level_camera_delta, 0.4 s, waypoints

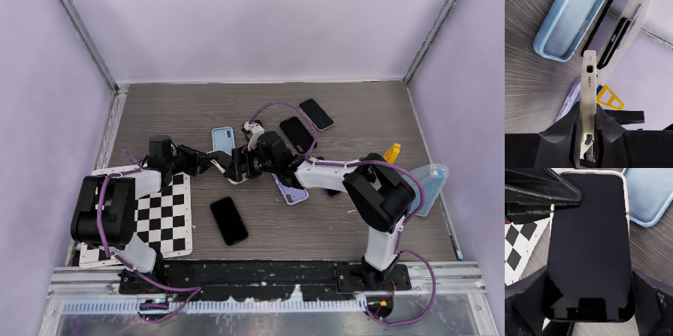R -69 868 478, -76 50 41, 64 49 59, 75. L -144 872 520, 58 54 61, 18 -81 56, 10. Camera 953, -2 87 48, 100 2 0

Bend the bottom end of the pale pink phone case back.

R501494490498496500483 L505489496502504497490
